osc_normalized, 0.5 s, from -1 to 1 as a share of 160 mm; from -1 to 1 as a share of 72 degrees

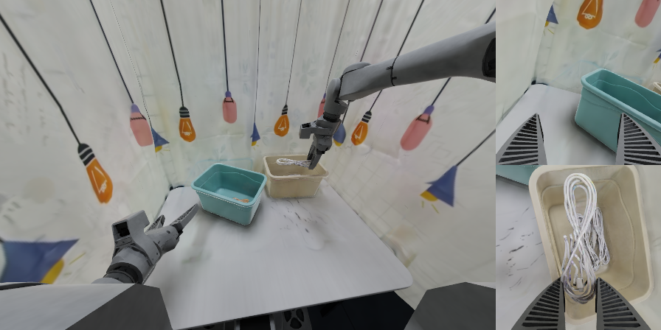R 478 -288 216, 21 -1 -98, 97 -14 21, 51. L 213 265 172, 93 2 -37, 14 -94 30, 119. Base. Camera -120 26 591, 84 -1 -54, 0 -100 1

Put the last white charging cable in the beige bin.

[0.525, -0.080, -0.492, -0.025, -0.035, 0.134, 0.84, 0.000, 0.000, 0.000, 0.000, 0.000, 0.000, -0.98, 0.000, 0.000, 0.000]
